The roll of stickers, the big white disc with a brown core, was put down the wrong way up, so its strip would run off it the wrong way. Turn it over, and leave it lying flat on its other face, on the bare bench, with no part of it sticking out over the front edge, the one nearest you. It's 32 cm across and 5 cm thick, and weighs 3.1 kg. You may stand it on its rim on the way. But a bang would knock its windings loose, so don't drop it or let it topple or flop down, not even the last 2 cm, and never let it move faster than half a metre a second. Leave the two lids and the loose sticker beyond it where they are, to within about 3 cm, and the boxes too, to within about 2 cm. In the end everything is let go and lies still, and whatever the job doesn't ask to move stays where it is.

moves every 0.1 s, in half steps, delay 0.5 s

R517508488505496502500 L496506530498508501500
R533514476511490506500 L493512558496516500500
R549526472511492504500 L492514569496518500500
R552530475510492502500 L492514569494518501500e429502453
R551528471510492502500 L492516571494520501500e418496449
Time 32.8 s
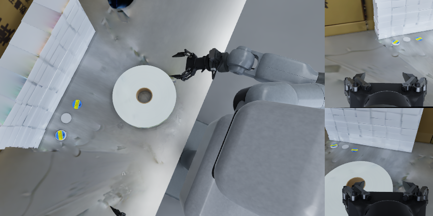C580 R512756342417554514514497599090e653687293 L443756188434559546561507579089e573713129

R550526474512492501500 L494518570494520501500
R547526473512492503500 L493518569496518500500
R548526474513492505500 L492516571496520500500
R548528474511492504500 L491516568494520501500e399498470
R547528477511492504500e501478487 L491516568494520501500e390490470
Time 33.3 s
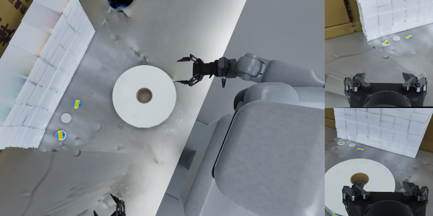C580 R519758336413548511505487599090e655680284 L441759202440561552571511569089e561715122

R543524479512490503500e502480495 L495520568492522501500
R542526477512490501500 L493520567494520501500
R539524478512490503500 L491520568494522501500
R539524480513492505500 L493522567492524501500
R538524483511492506500e499502494 L492520565492522501500e379474508
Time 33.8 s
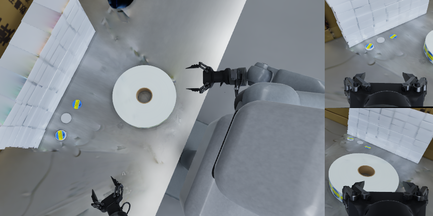C580 R529763330409542509497474596090e656675275 L440763219450564558582514555089e538717115

R537524484511492506500e500500504 L491520563492522501500e381476518
R535524480513488505500 L490522566492524501500
R532522479513490505500 L492522565492524501500
R532522484513492505500 L490522566492524501500e405492547
R535526471512486503500 L490522566490526502500e410496553
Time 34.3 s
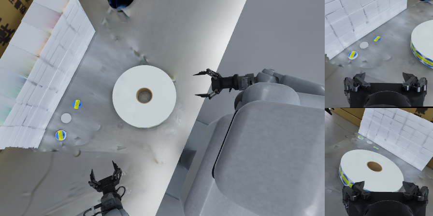C580 R539768324407536504489461592090e655674273 L438768237462567563591518536089e509716115

R535530460510480502500e480458675 L489520560492524501500
R537532460510480502500e478490617 L492522561492524501500
R534530467514482502500 L491526563490526502500
R528526479512486501500 L491518554492522501500
R525522487513490505500e492522526 L491520552491524500500e442492561
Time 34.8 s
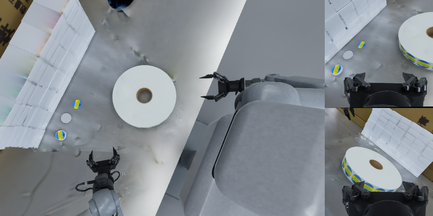C580 R546772321405530503487448584090e656671283 L437773253476572565597520514089e484714124

R528524483517486508500e493530523 L491526559489530500500e437488574
R522522486511488504500 L489520544493520503500
R522522490513490505500 L490522542492522501500
R526524484519486509500e491532519 L496530554489532500500
R519520494511494506500e486520541 L489516540495520502500
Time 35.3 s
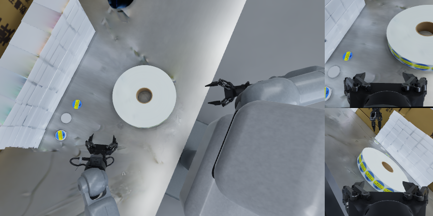C580 R554777314404526493477437574090e653669305 L436778268490576564597521489089e469716140

R517522488511488504500 L489522529492518501500
R522524486518484507500 L496532539487530501500
R528532490521484508500e488536518 L496528554488536503500
R524532489521484508500e486538517 L492532545487534501500
R521532488520482506500 L492534536486534502500
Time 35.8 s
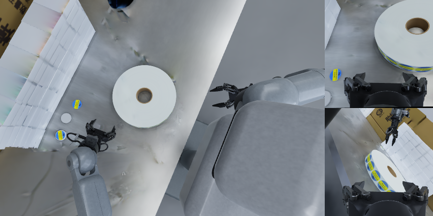C580 R560782311403522486475426562090e652676309 L436783282505581559591521464089e457714158

R519530494521484508500 L493534534486534504500
R517530494521484508500 L495532528488534503500
R514528496519486509500 L495532522487532501500
R508518499511492506500e500530476 L491522510490518502500
R506518499511492504500e502528471 L492518506492516501500
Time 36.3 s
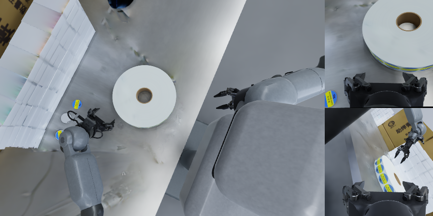C580 R566788307405518475472415545090e649684313 L436790292520586547576516437089e450711179

R505516502514492507500 L497520503492520501500
R504516505514494507500 L499518512492518501500
R503512501508496503500 L495512504495512502500
R502510499505496502500 L494510501496510502500
R502510499506494504500e500518485 L497510499496512500500
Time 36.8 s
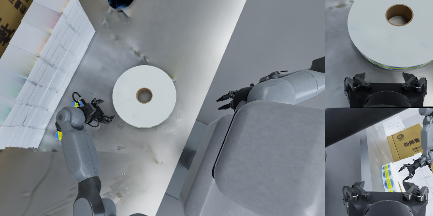C580 R570794304408517465473408527090e647692312 L437797299530590532556511418089e449707201

R502510499508494503500e498518481 L501510502494512501500e506482537
R500510504508498503500 L498510501495512502500e505482535
R503508501508496503500 L493512499495512504500
R503508501506496504500 L497510499496510502500
R500506500 L497506499
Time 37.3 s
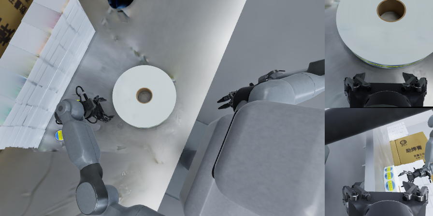C580 R571797304409516461475405518090e646697311 L437800300534591523543507410089e451706212

L495502498
L497500497
hold
hold
L512500503
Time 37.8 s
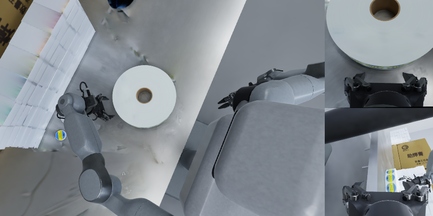C580 R571799304411516459477403511090e645700309 L438803301535592517533504406089e454703220

L527500506
L530500508
L527502506
L521502504
L521502504
L530502504500502500500
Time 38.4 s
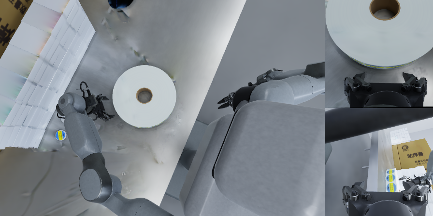C580 R571800304411516458477403511090e645701309 L438802301535592516534504406089e454703220

L541502508501504497500e495494498
L558500513503506497500e497494499
L575500515500510496500
L593498518502512495500
L600498519502512495500
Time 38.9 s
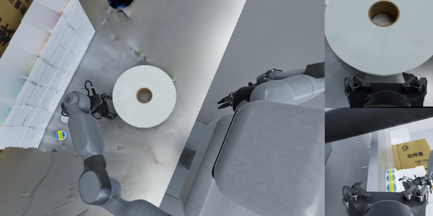C580 R571800304411516458477403511090e645701309 L442802302534593516534504406089e453704218

L605500515502514495500
L604500513502512495500
L603500511502512495500
L603500509501512493500
L604500506499512494500
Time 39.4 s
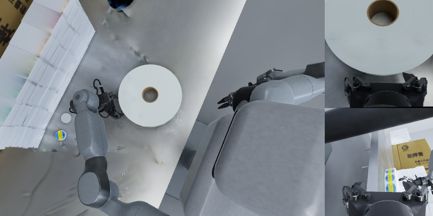C580 R571800304411516458477403511090e645701309 L451803303533593515531504405090e452703216

L604498508500512496500
L608498507502514495500
L609498504501514493500
L595498502501512493500
L582496503502510495500
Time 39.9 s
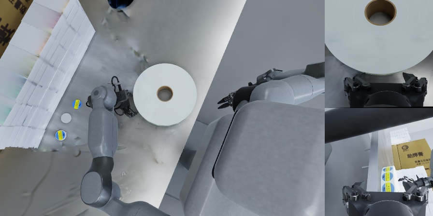C580 R571800304411516458477403511090e645701309 L469803305534593513525504403090e453705216

L564496502500508496500
L555496502500506496500
L550498500500506496500
L548498499501506493500
L518494496501506493500
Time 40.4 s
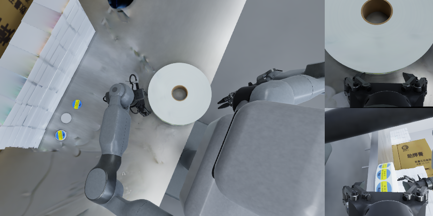C580 R571800304411516458477403511090e645701309 L486803306535593510519504402090e455707218

L490492491499504494500
L472468458500492496500
L459448428500480500500
L471448425502482499500
L499454439504490498500
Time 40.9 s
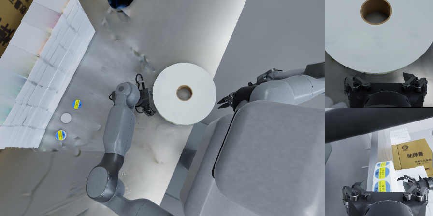C580 R571800304411516458477403511090e645701309 L491803306535593510516504401090e455708217

L503460442502490499500
L502472464502494499500
L503474463502494499500
L505472447502490499500
L504470439502490499500
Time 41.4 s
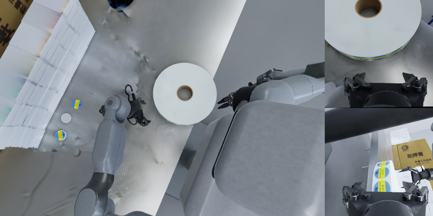C580 R571800304411516458477403511090e645701309 L484795294536592513526503403090e448705203

L508476459
L508480470502496499500
L506482469
L506484469500496500500
L507486477
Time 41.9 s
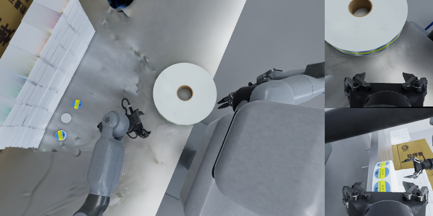C580 R571800304411516458477403511090e645701309 L484788278535592516535503406090e445702185

L505488482502498499500
L505490487502496499500
L504492489
L505492491
L502494490
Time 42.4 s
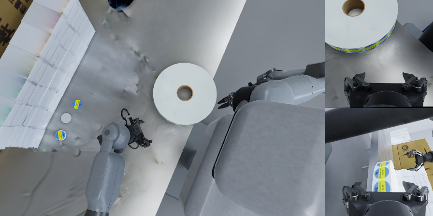C580 R571800304411516458477403511090e645701309 L485784269534592518539503408090e445700175

L502494490500498500500
L505494491
L504494494
L502496499
hold
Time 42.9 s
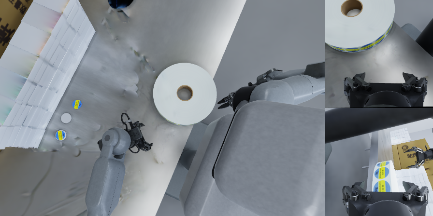C580 R571800304411516458477403511090e645701309 L486782266534592519540504409090e445699171

hold
hold
R477504503
R455510507
R444508503
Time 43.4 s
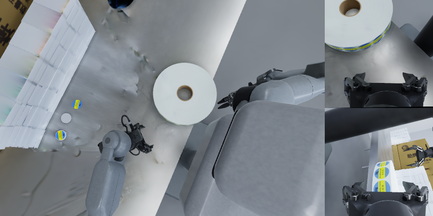C580 R571800304411516458477403511090e645701309 L486782264534592519541503409090e445699169

R453506499
R463504497
R478500499
R481500497
R481502497
R481502496
R483502497e501508487
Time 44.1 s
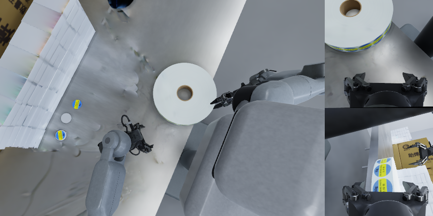C580 R562802304411517458477403510090e644704309 L486781264534592519541504409090e445699169

R485502496e502506486
R484500498
R486500498
R488500499
R494500501500500500460
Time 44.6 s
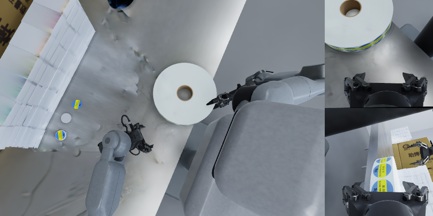C580 R558803303411517458477403510090e643705308 L486781264534592519541504409090e445699169

R496500502500500500460
R496500502500500500460
R498502501502500499460
R498502501502500499460
R498502501500500500460
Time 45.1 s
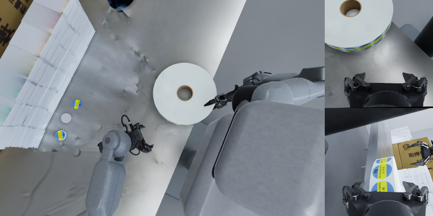C580 R555803302411516458477403510085e643706306 L486781264534592519541504409090e445699169

hold
hold
hold
hold
R498488501
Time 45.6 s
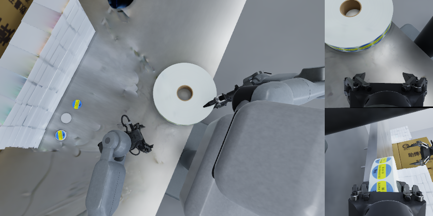C580 R555803302410516458478403510061e643706306 L486781264534592519541504409090e445699169

R498474501
R493430503
R489392505
R477374508494498496460e524374549
R468376512492498488460e511358569
R455378511487496480460
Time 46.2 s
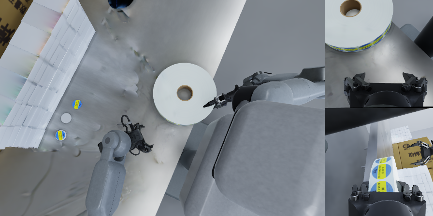C580 R555802302411517459477403510061e644703307 L486781264534592519541504409090e445699169

R445380514481498473460
R436382518483498471460e458344578
R430388520484498470460e440348581
R425398514482494469490
R424406512480494470490
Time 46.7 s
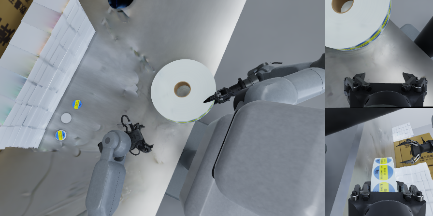C580 R552782305413526459466407513053e648679314 L486781264534592519541504409090e445699169

R419414519483496471490e429404547
R415420520484496470490e422414550
R421438515485494472490
R430450514488494477490
R437458511489496481490
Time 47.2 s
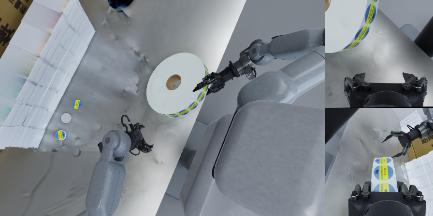C580 R538759313424545454439426528052e639645328 L486781264534592519541504409090e445699169

R436464513489498481490e472512535
R431466513487500480490e480532539
R431468513487500482490
R430474514488506483490
R425478514488514483490
